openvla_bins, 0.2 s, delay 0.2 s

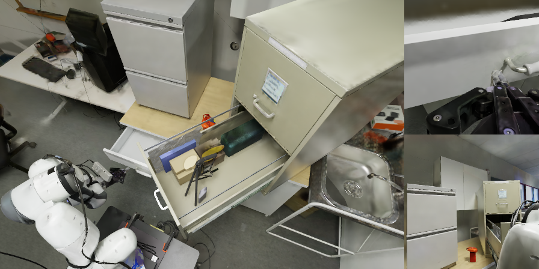R -463 220 1284, 57 -31 77, 77 53 -36, 0. Camera 1113, 0 -56 -83

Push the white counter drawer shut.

135 115 137 128 128 128 1
